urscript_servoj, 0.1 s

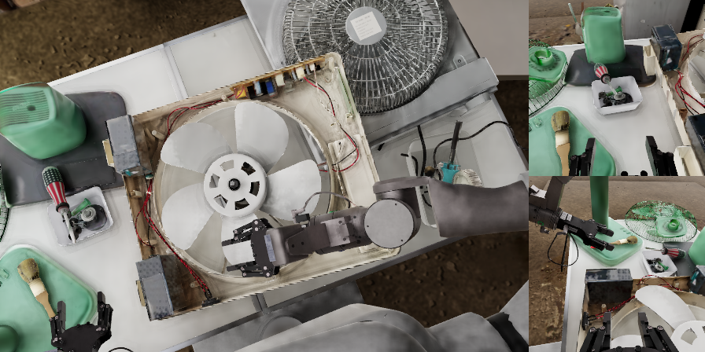R joints 48 68 -96 -136 38 8 3, 213 28 191, 16 88 -44, 99 -15 6, 31. L joints 80 34 -10 -130 -23 -16 10, 230 300 115, 91 -12 -41, -13 -99 0, 60. Camera 151 -1 1017, 19 -7 -98, -36 -93 0
servoj([0.8421, 1.1880, -1.6675, -2.3679, 0.6588, 0.1371, 0.0605]) # right
rq_move(141) # right
servoj([1.3989, 0.5952, -0.1693, -2.2639, -0.4089, -0.2745, 0.1694]) # left
rq_move(39) # left

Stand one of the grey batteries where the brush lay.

servoj([0.7609, 1.3018, -1.7359, -2.3729, 0.5315, -0.0677, 0.0521]) # right
rq_move(142) # right
servoj([1.4054, 0.5218, -0.0738, -2.2508, -0.3176, -0.3556, 0.1705]) # left
rq_move(34) # left
